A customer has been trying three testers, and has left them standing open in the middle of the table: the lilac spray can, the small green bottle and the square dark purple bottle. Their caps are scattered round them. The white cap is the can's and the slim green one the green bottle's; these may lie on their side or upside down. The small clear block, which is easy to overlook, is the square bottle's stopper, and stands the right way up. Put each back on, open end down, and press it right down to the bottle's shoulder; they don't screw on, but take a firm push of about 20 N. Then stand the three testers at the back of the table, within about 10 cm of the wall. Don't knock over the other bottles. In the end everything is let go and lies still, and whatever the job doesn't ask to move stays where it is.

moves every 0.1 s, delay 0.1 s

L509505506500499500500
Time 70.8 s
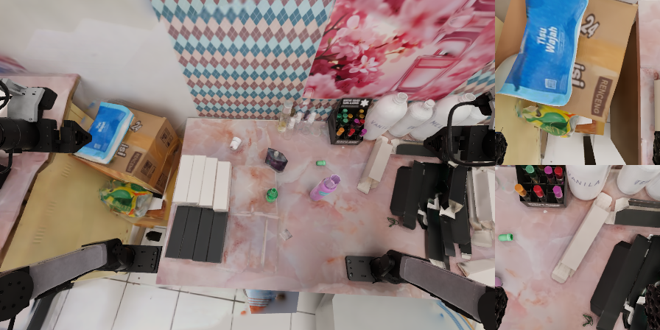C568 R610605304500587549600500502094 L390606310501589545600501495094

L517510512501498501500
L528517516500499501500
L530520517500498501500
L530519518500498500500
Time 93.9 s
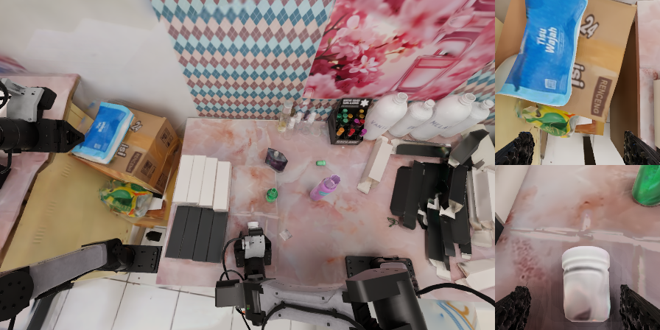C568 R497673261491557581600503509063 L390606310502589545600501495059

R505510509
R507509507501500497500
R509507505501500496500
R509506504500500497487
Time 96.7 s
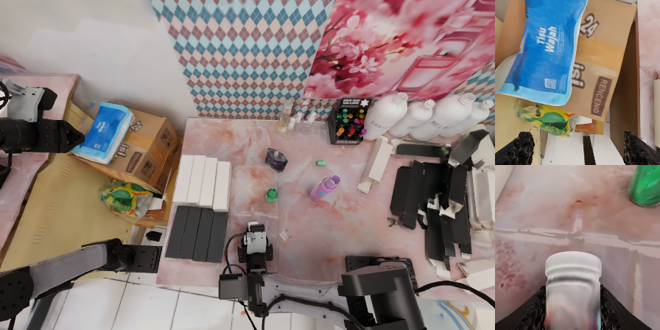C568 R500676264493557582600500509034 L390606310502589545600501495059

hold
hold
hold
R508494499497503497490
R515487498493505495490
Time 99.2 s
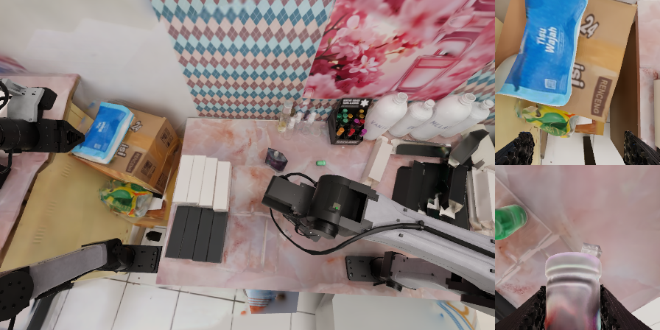C568 R531637269499600506569505428034 L390606310502589545600501495059

R519476495481518514490
R518478497482518515490
R517480498482518515490
R516482500482517516490
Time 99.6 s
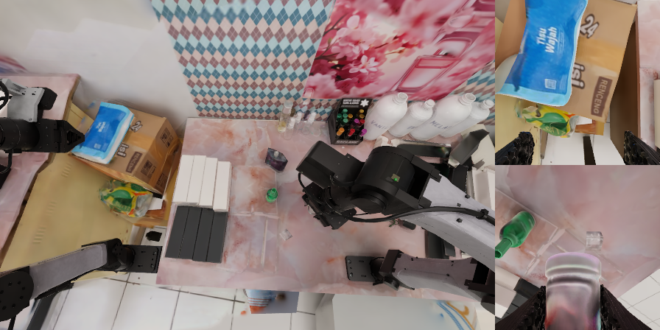C568 R539629273483599499552508415034 L390606310502589545600501495059

R515485503483516516490
R514486506484516517490
R513487510486515518490
R512488513488514519490
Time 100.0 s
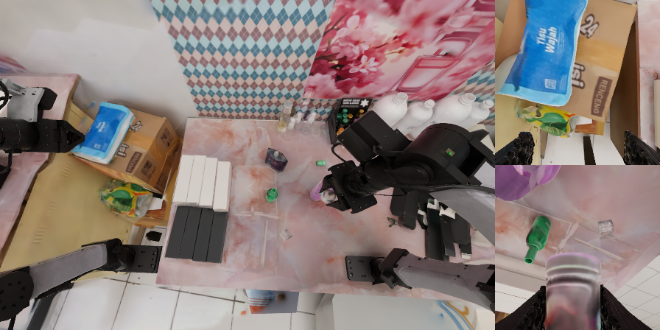C568 R546624280467594496531507405034 L390606310502589545600501495059

R504492506490508515490
R500493507492506514490
R497494510493505514490
R499494514494507514490
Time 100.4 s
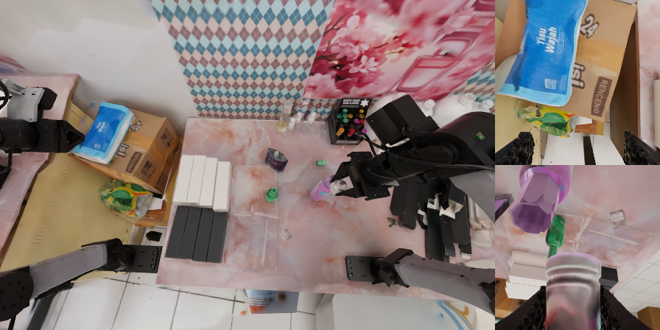C568 R551622285457590497519505402034 L390606310502589545600501495059

R498496514495506513490
R495497512495504512490
R493498510496502511490
R493499510496502510490
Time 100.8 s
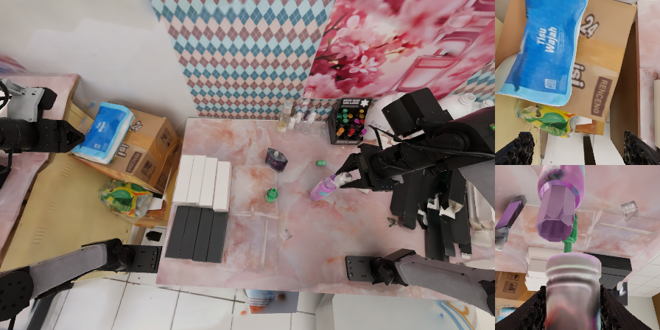C568 R554621289451587499510505401034 L390606310502589545600501495059

R493500510496502509490
R494501510496502508490
R494501511496502508490
R493502510495501508490
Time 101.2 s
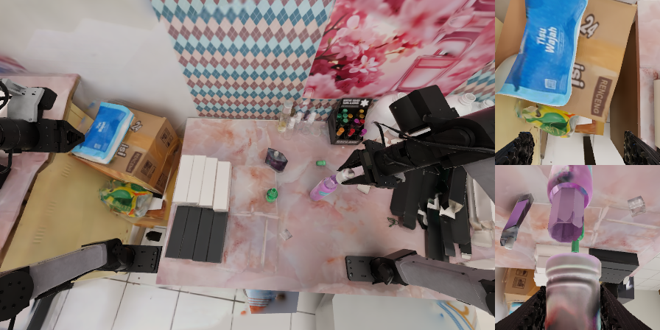C568 R555620291448585502506505400034 L390606310502589545600501495059

R492502508495500507490
R491503505495499506490
R490503504496499506490
R490502504496499506490
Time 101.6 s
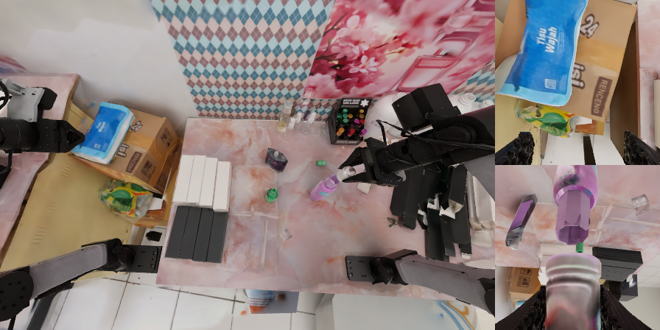C568 R556621292447585502505505400034 L390606310502589545600501495059

R490502504496499506490
R492502503496499505490
R494501502497500504490
R497499501
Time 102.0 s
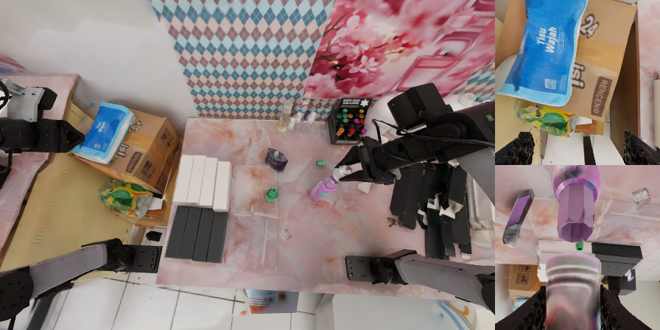C568 R554621293444583499505503400034 L390606310502589545600501495059

R499498500
R500499500
hold
hold
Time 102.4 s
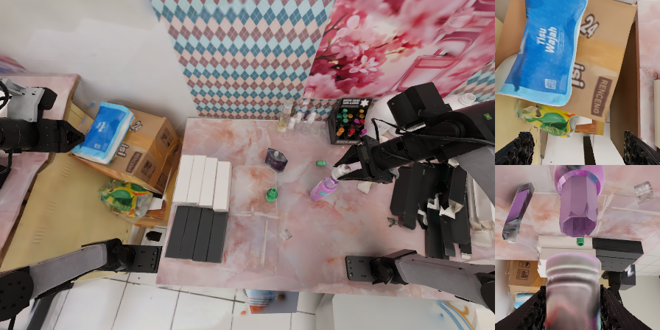C568 R553621293442582499505502400034 L390606310502589545600501495059

R502502498501499499490
R503503497
R503506498
R502509499
R502510500
R501510500
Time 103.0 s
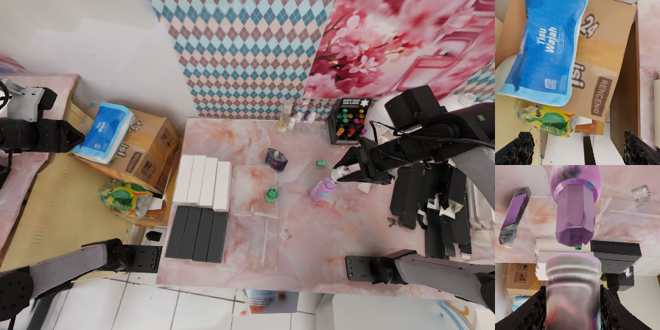C568 R553624293443582497506500400034 L390606310502589545600501495059

R501509500503500500490
R501507501504500501490
R501503500504500501490
R501501500505500501490
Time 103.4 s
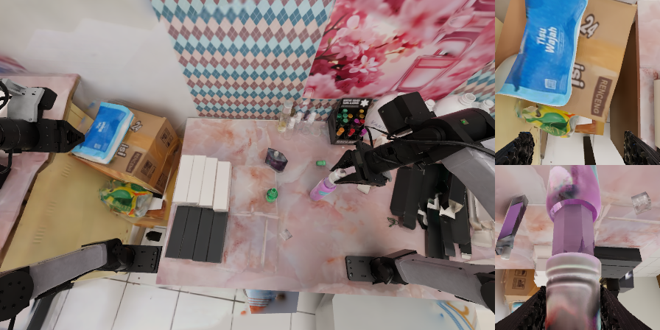C568 R554629293443582496506499400034 L390606310502589545600501495059

R501501499505500501490
R501501499505500501490
R501499497504500501490
R501496497503500500490
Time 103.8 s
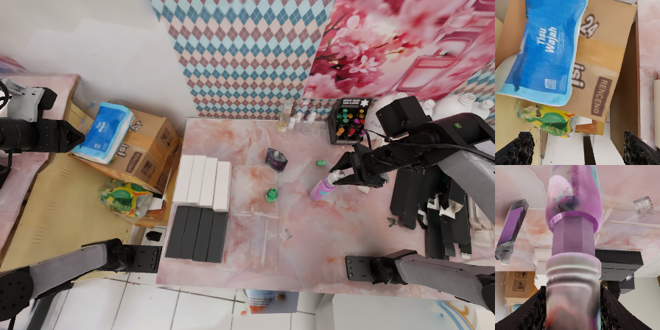C568 R554631293443582497506500400034 L390606310502589545600501495059

R501494496
R501494496
R501494497
R501494497
R501494496
R501495497
R501497498
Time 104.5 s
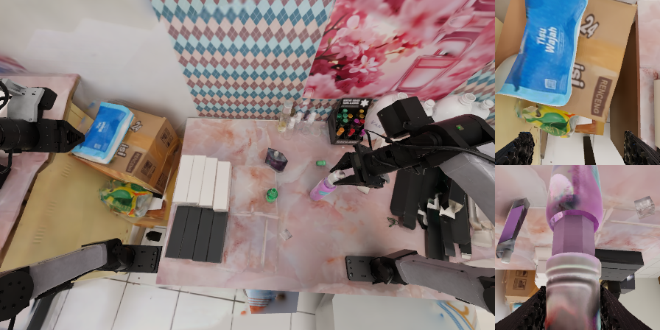C568 R554629293442582499506502400034 L390606310502589545600501495059

hold
R501502499
R501502499
R501502499
R501502500
R501502500
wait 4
R501506501
R500511503501500500490
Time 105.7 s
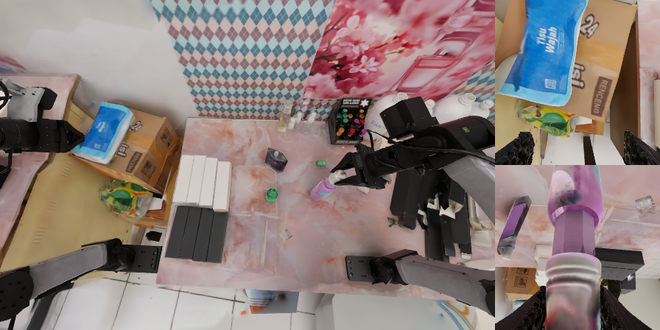C568 R554629292443582499506503400034 L390606310502589545600501495059

R500515503
R499513505
R499508505503500500490
R499505505504500500490
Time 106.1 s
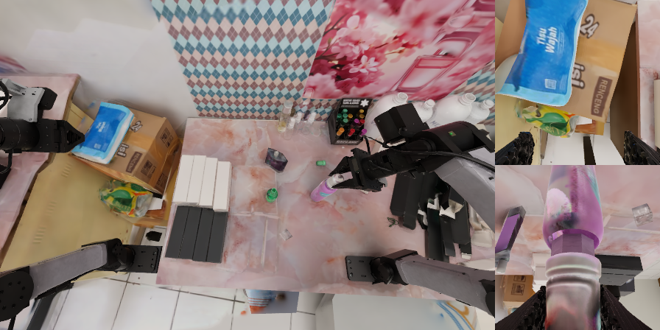C568 R554635292443582497506500400034 L390606310502589545600501495059

R499505504503500500490
R499506504503500501490
R499504504503500501490
R500504502
